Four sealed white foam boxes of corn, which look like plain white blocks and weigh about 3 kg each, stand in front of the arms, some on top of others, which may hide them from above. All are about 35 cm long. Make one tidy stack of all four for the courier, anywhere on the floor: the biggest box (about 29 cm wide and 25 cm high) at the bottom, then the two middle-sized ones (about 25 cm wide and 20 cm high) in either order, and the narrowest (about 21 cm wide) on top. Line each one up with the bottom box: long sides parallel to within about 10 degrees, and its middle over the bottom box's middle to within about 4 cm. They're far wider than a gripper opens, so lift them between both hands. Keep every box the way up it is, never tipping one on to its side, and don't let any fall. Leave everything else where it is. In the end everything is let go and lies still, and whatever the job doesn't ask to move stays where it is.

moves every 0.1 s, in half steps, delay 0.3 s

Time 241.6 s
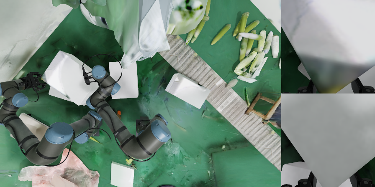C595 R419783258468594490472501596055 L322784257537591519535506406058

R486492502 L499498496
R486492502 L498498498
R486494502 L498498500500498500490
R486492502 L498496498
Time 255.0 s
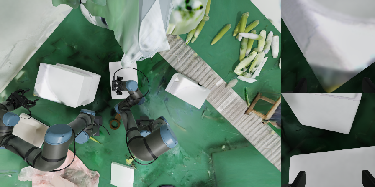C595 R453816238447585499508506599087 L301778229528591531563506423087

R514504486
R505500495
hold
hold
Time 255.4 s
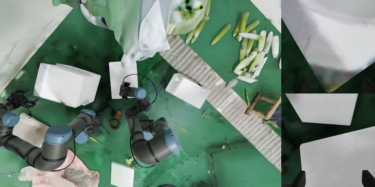C595 R461818231445583502516508598087 L301778229528591531563506423087

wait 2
R542528490495514495500
R629582458480544485500
R702622416469572475500
R683604407471566478500
R595550445486536488500
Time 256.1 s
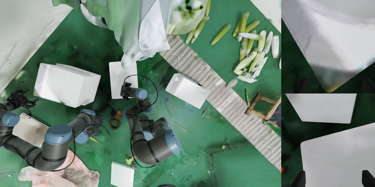C595 R469824229448585504526511596087 L301778229528591531563506423087

R524512485496508497500
hold
hold
hold
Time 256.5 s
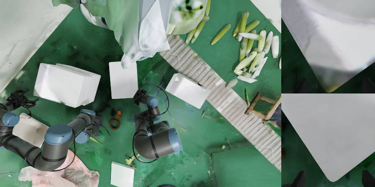C595 R492836217458591507554519582087 L301778229528591531563506423087

hold
L505500507498504500500
L518498527496512497500
L537494556494522497500
L559492585492534497500
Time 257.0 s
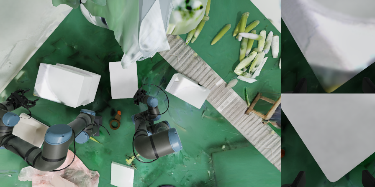C595 R492836217458590507553519582087 L301777229528591531563506423087

L580490608490544499500
L604490624488552498500
L625490631486558498500
L645492630484560500500
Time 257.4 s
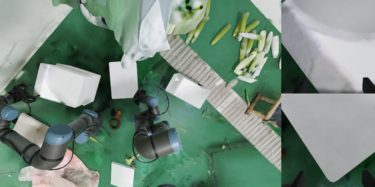C595 R492837217458590507553519582087 L310776242535592520547502412087

L660494624484562502500
L670496611485560504500
L670496595488556502500
L661498575490550503500
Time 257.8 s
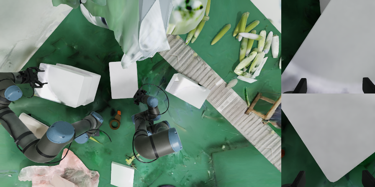C595 R492837217458590506553519582087 L336774266538593497511493401087

L641500558490544503500
L611502540492534503500
L570502522495520503500
L529502508498508502500
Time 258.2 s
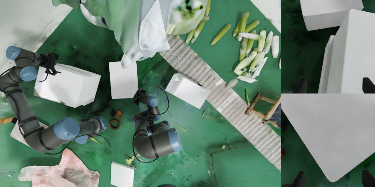C595 R492837217458590506553519582087 L366773281532592479478485403087

L506502503
L500502500
hold
hold
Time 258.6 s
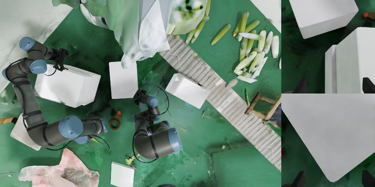C595 R492837217458590506553519582087 L374772284528592474470483406087

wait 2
L522528513500506498500
L583600542498518498500
L668692566497534495500
L635652547496526497500
L670680528496530497500
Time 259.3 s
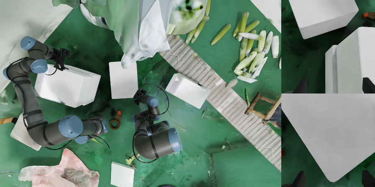C595 R492837217458590506553519582087 L379778287528592473466483407087

L700708502496534497500
L678682497496530497500
L641646476496524497500
L596600475498518500500
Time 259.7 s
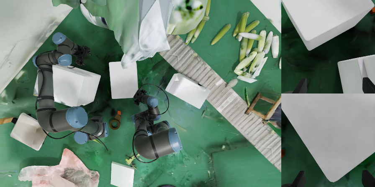C595 R492837217458590506553519582087 L412815294523591465447482417087

L582582477498514500500
L519520495
hold
hold
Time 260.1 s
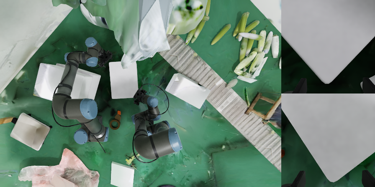C595 R492837217458590506553519582087 L434837290519590461436481425087

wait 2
R502512498 L500512502
R503524496 L499524504
R503524496 L499522504
R501524496 L498522502
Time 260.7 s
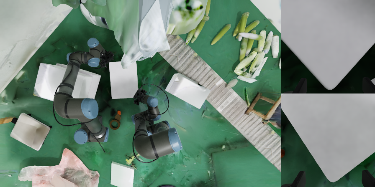C595 R492837217458590507553519582087 L433837290519590461437481425087

R503526496 L497524504
R503526494 L498526502
R503524496500500500488 L500526502500500500489
R500524498500500500488 L500524502500500500489
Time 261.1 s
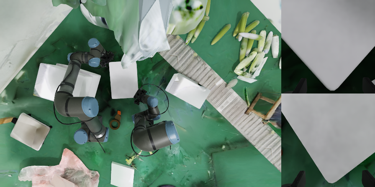C595 R492842217458590507553519582087 L433842291519590461437481425087

R500524500498500500489 L500526500500500500489
R500522500 L500522498
R498520502 L500522498
R498522500 L500520498
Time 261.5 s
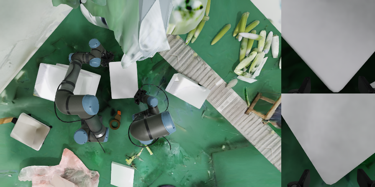C595 R493846216458591506553519582076 L433846291519590461437481425076

R498518500 L500518498
R500516502 L500516498
R498514502 L503516496
R498512502 L503514496
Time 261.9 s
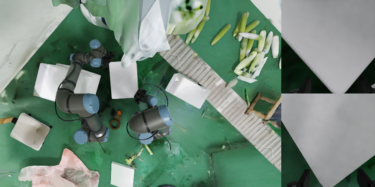C595 R492850217458591506553519582076 L433850291519590461437481425076

R498512502 L503512496
R500510502 L502510498
R498510502 L502510498
R498508502 L503508496
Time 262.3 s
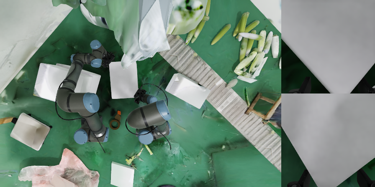C595 R492852217458591506553519582076 L433852291519590461437481425076

R498508502 L503506496
R498506502 L503504496
R498506502 L503504496
R498506502 L503504496
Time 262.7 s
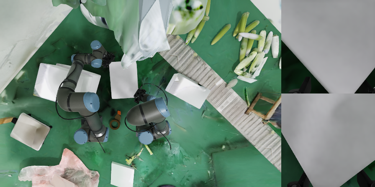C595 R492854217458590506553519582076 L433854290519590461437481425076

R498502502 L505502497
R498500502 L505502497
R497498504 L505502497
R499498504 L503500496
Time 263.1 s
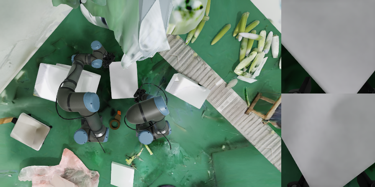C595 R491855217458591506553519582076 L434854290519590461437481425076

R497496504 L503500496
R497496506 L503500496
R497496506 L505498497
R497496508 L505498497
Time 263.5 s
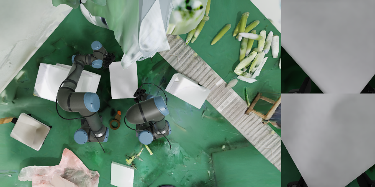C595 R491855218458591506553520582076 L434855289519590461437481425076

R495496507 L505498497
R495494507 L505498495
R495494509 L507498495
R495494509 L507498495
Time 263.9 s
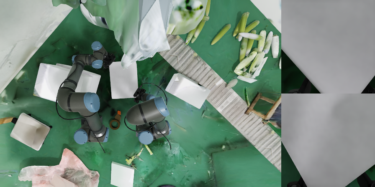C595 R491855218458591505553520582076 L434855289519590461437481425076

R495494509 L507498497
R495494507 L507498497
R495494507 L507498497
R495494507 L505498495
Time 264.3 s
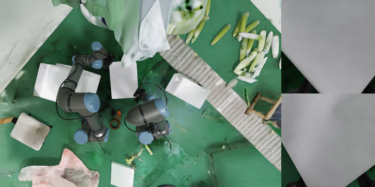C595 R491855218459591505554520582076 L434855289519590462437481425076

R495494509 L505498495
R495494509 L505498497
R495494507 L505498497
R495494507 L505498495
R495494507 L505498495
R495494507 L505498495
R495494507 L505498495
R495494507 L505498495
R495494507 L505500495
R495496507 L505500495
R495496507 L505500497
R495496507 L505500497
R495494507504500503494 L505500495498502498494
R495494507504500503494 L505500495498502498494
R495494507504500501494 L505500495498502498494
